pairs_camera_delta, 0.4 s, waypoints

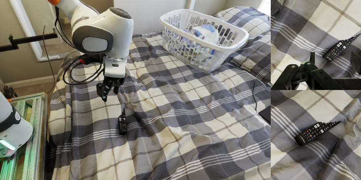R -107 25 688, -19 71 67, 61 -45 65, 64. Camera 787, 3 -70 -71

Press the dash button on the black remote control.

position x=+59 y=+106 z=+55 rotation rx=-9.7 ry=+18.1 rz=+22.0 grip=-1
